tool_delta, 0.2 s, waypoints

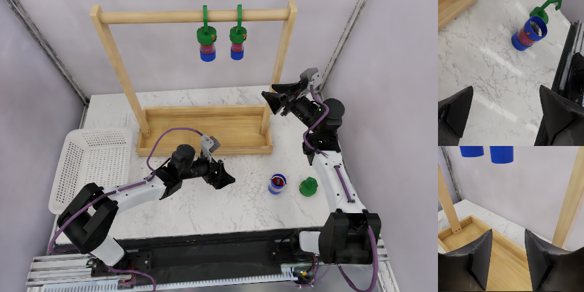R 150 583 532, -67 -18 72, 73 2 68, 40. L 13 831 370, 87 36 32, 47 -48 -74, 82. Camera 965, -1 87 50, 100 1 0

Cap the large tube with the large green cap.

R440499451500468506500 L498520563487520531501
